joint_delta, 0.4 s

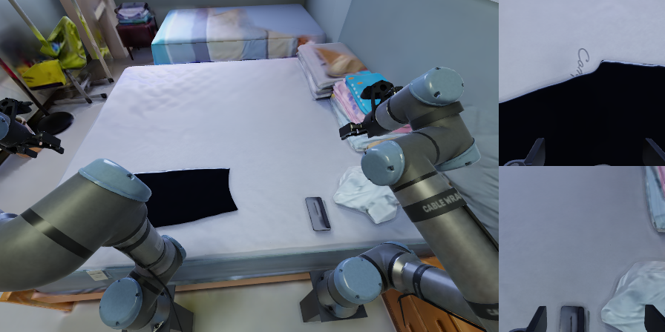R joints -73 -53 -111 -77 82 15, 375 -405 427, 50 1 -86, 1 -100 -1, 87. L joints -34 -85 -90 -88 75 51, 440 630 382, 29 -4 -96, 6 -100 6, 87. Camera -130 -20 914, 64 -4 -76, -8 -100 -2

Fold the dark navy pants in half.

L567284640490535561500
